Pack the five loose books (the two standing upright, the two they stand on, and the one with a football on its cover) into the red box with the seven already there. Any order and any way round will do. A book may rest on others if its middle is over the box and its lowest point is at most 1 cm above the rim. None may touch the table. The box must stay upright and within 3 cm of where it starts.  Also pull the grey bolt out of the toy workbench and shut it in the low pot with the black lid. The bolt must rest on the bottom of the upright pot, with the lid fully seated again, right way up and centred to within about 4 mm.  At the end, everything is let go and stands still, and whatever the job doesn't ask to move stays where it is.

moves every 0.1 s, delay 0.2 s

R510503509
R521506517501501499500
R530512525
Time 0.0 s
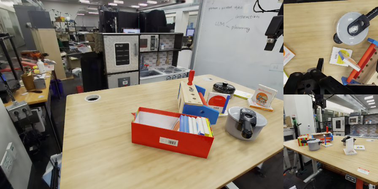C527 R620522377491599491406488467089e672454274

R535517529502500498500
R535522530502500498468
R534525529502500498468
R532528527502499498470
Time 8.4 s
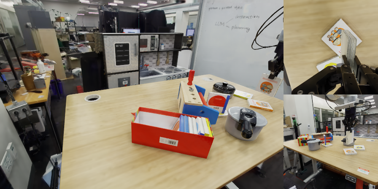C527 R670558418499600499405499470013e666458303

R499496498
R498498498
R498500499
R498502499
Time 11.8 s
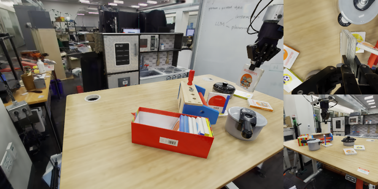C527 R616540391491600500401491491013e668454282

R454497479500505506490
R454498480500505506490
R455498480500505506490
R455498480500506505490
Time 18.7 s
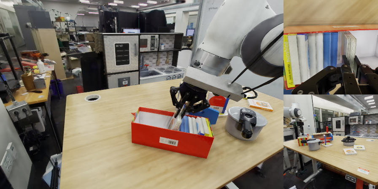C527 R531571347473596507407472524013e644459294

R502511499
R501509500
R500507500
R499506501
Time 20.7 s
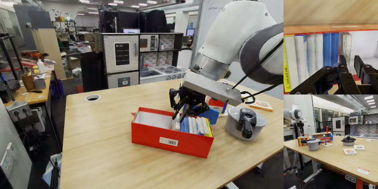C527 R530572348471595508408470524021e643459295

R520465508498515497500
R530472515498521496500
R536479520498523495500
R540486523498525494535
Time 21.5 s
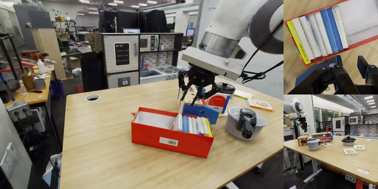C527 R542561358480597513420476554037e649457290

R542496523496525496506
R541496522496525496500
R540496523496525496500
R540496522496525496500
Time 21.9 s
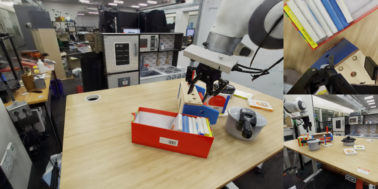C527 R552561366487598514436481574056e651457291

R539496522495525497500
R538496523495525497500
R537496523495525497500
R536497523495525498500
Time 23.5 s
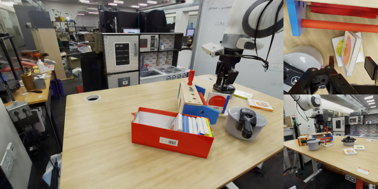C527 R589562393502600505512495599056e654457297

R504499503496507502500
R503498503496506502500
R503498502496506502500
R502498502495505502500
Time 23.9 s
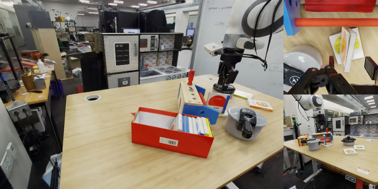C527 R592562395502600504520496598056e654458298

R500498500496504502500
R498498499496503502500
R497498497496502502500
R496498497496501502500
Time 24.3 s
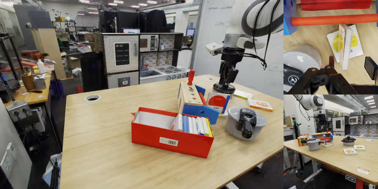C527 R593562396502600503524497597056e654458299

R496498497497500502500
R496498497497500502500
R497499498497500502500
R498499498
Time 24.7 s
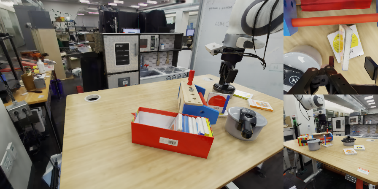C527 R593562396502600502525498597056e654458299

hold
hold
hold
hold
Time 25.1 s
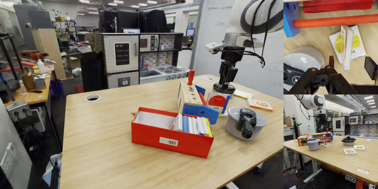C527 R593562396500600500526500596056e654458300

hold
hold
hold
R500511503500501500494
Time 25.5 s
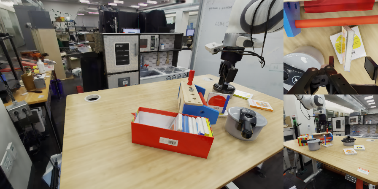C527 R592562395500600499525500597056e654458300

R500521505500502500494
R500529505500502500495
R499534505
R499531504
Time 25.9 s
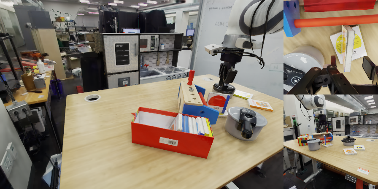C527 R593564396501600498525501597050e654458301

R499525502
R500515501503501501486
R501508501503501501486
R501503500503501501489
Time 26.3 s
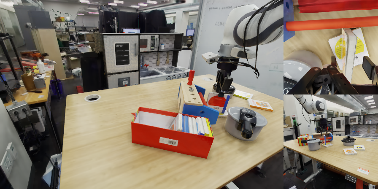C527 R592573397501600497525503597048e652460305

R501501500503501500500
R501501500503501500500
R501501500503501500500
R502501499
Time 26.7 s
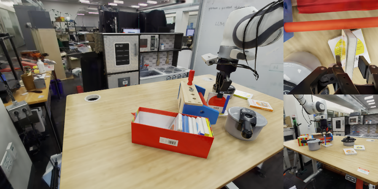C527 R592574397500600497525502597036e651460306

R502501498
R503499498
R503497498
R502497498
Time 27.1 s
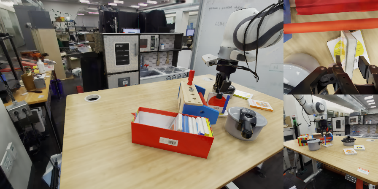C527 R592575397500600499526501597036e651460305

R501497499501501500464
R500499500500500500464
R501501500500500500468
R501501501500500500477
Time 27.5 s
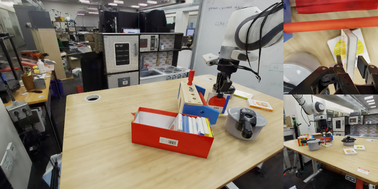C527 R592574396500600500526500596028e652460304

R500502501500500500486
R500501501500500500487
R500501501500500500487
R500501501500500500487
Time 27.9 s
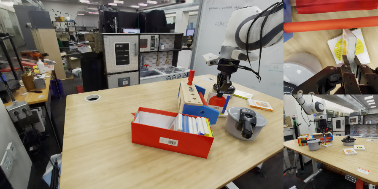C527 R592574396500600500526500596013e652460304

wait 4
R500497501
R500493501
R500485501
R500477501
R499466500
R499457499
R499453497
R499452497
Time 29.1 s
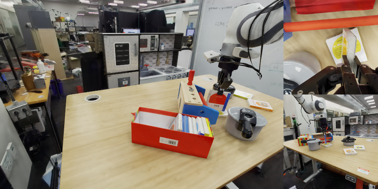C527 R593570397500600501527499596013e653459302

R499465497
R498477497
R498488497
R498493497497499499490
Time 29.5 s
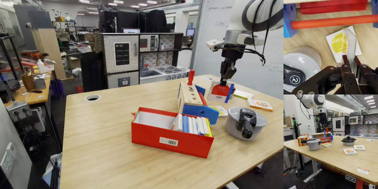C527 R593559397500600502527498596013e655458299

R498494497497499499490
R497494498497499499490
R496494499
R496496500
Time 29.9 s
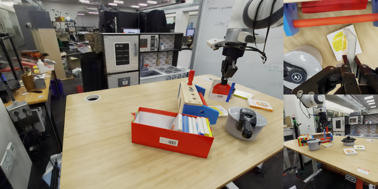C527 R593558397500600501527499596013e655457298

R497499501
R498502501
R499503501
R499503500
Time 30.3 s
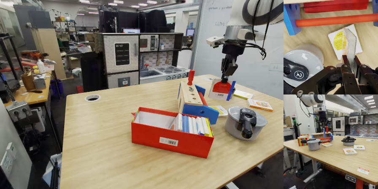C527 R593556397501600500527499596013e655458299

hold
hold
hold
hold
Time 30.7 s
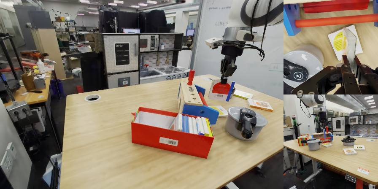C527 R593557397501600500527500596013e654458299

hold
hold
hold
hold
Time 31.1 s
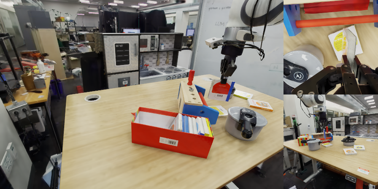C527 R592557397501600499526500596013e654458299

R498485498502493500490
R496471497503486500490
R489462491504481500490
R484457485505479499490
R477462478505477499490
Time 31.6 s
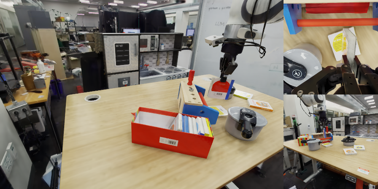C527 R591553397500600501518499598013e655458298

R474468475505477498490
R471477473505476498490
R471482474505477498490
R470488474506477498490
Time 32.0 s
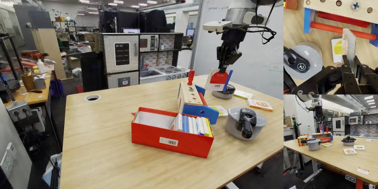C527 R583542391497600505496495600013e656456293

R470490475506477498490
R469493475507476499490
R468495476507476500490
R468498477508476500490
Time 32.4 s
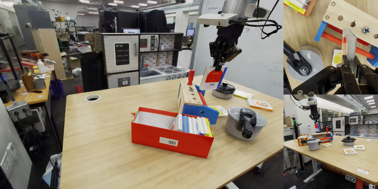C527 R572538382495600507472492596013e656456290

R468501477508477501490
R468503476507477501490
R468505476507477501490
R468507475507477502490
